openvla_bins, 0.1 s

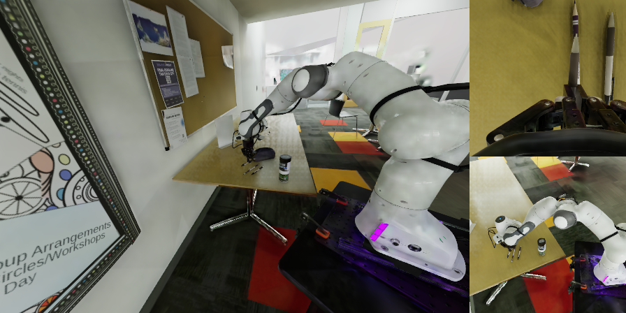R 101 31 1095, 9 89 45, 64 29 -71, 9. Camera 590, -7 -89 -45

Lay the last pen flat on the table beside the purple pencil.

128 131 130 128 127 127 1
